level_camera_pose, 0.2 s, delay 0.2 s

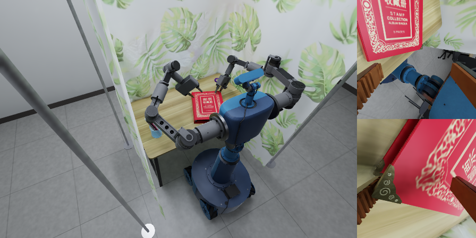R 353 1097 1205, -37 85 -37, -65 -53 -55, 68. L 132 885 951, 69 72 3, 72 -69 1, 68. Camera 1166, 0 78 63, 100 0 0
R588774551463585463435447445068 L533721488569572503572431501068

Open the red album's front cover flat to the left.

R583763552456582465425444465068
